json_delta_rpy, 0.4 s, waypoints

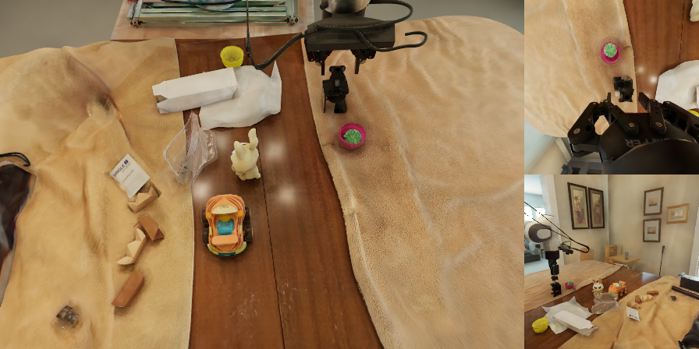R 421 308 131, 0 15 -99, -8 -99 -15, 65. Camera 950 151 685, -45 -1 -89, 0 100 -1

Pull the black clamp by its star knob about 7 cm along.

{"arm": {"position": {"x": -1.3, "y": -1.7, "z": -10.8}, "rotation": {"roll": -0.6, "pitch": 0.8, "yaw": 0.8}, "grip": 0.22}}
